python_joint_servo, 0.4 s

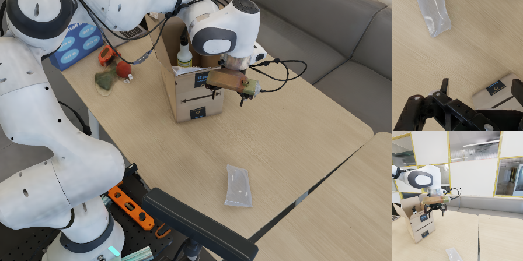R joints -104 -48 98 -120 55 113 -63, 551 32 317, -3 3 -100, -49 87 5, 88. Camera -40 -424 1098, 44 44 -78, 72 -70 1
arm.servo_j([-1.822, -0.833, 1.711, -2.094, 0.962, 1.970, -1.101])
arm.gripper.move(0.088)

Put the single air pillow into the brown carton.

arm.servo_j([-1.884, -0.818, 1.795, -2.176, 1.000, 2.110, -1.355])
